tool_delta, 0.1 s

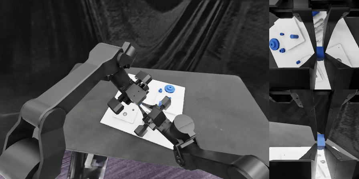R 21 418 259, -68 2 73, 69 -31 65, 9. L 6 398 269, 39 92 2, -70 31 -65, 9. Camera 555, -1 77 64, 100 1 0

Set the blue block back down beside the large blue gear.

R500500500500500500491 L500500500500500500517
